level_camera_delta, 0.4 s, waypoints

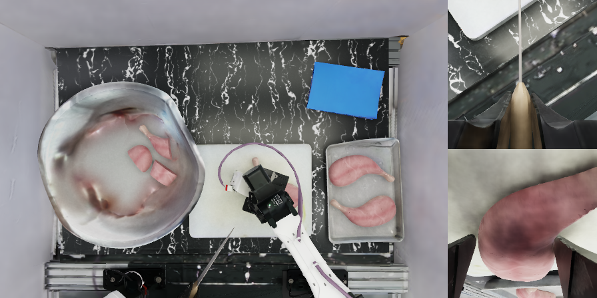R 152 825 -160, 2 100 -2, 32 2 95, 87. L -93 748 -428, 41 64 65, 84 1 -54, 20. Camera 852, -1 100 -2, 100 1 0

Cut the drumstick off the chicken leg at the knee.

R501445503501515505501 L500500500500500500480
